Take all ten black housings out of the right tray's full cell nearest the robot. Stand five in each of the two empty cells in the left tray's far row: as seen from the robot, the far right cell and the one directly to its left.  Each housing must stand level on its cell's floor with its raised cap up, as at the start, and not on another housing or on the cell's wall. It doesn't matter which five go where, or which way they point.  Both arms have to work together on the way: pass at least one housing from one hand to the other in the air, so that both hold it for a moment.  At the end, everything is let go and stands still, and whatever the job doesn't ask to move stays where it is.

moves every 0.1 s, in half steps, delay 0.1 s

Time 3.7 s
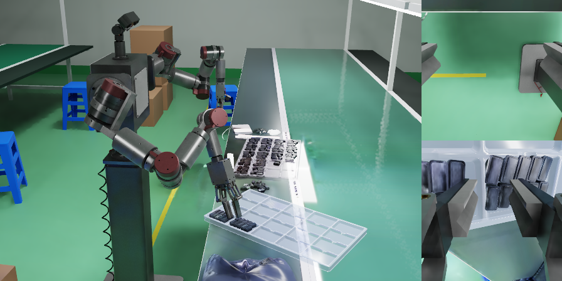C521 R526705609528593475571463440029e471653583 L515684824500600496489496401083e492638866

R502494500514500515500e506494501
R502492500523500526500
R494486501518502520540
R484482504511502509540
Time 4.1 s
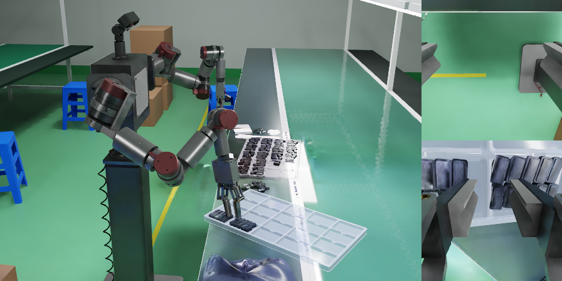C521 R525704610516598485575478438035e473651584 L515684824500600496489496401083e492638866

R476484504507500507540
R476484504507500509523
R477484506507500509510
R477484506507500507500
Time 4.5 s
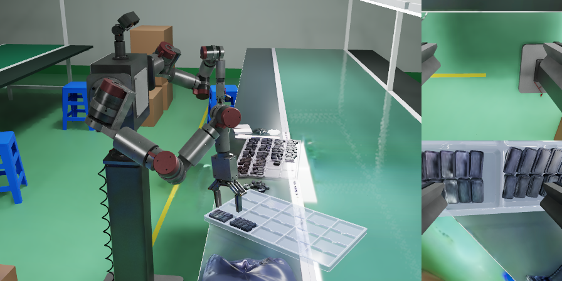C521 R520701611509599491576487437080e474649583 L515684824500600496489496401083e492638866

R479484506507500507500
R488490503505500506500
R498496500
hold
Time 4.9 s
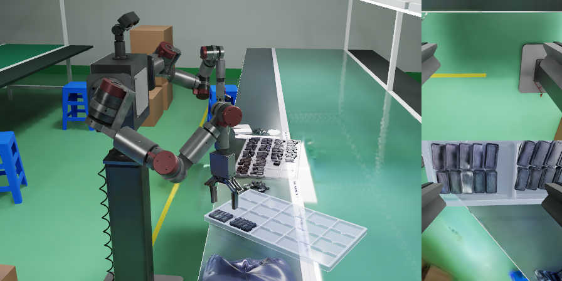C521 R517699612505600494577493436081e474649583 L515684824500600496489496401083e492638866

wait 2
R486530505507500505500e485514493
R459582516516500518500e461538488
R447594515516502522500e454542487
R467552507509502513500e473524493
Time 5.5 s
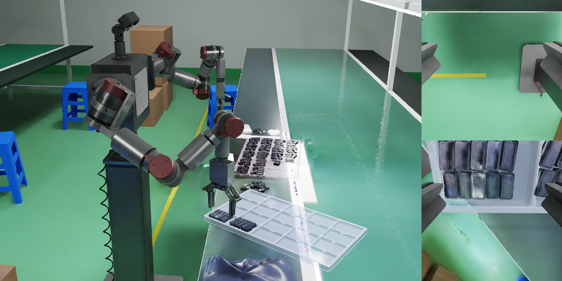C521 R512708614497600501577503436081e471652582 L515684824500600496489496401083e492638866

R490514501
hold
hold
hold
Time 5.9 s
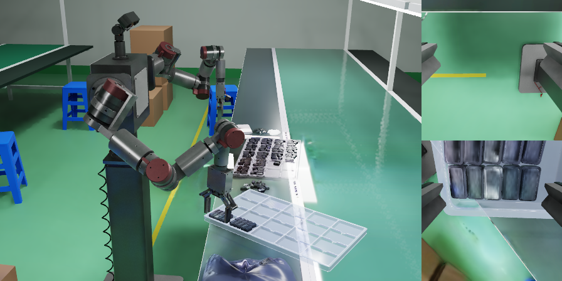C521 R510712614494600504576507436081e468654581 L515684824500600496489496401083e492638866

R500500500500500500482
R500500500500500500482
R500500500500500500487
R500500500500500500494
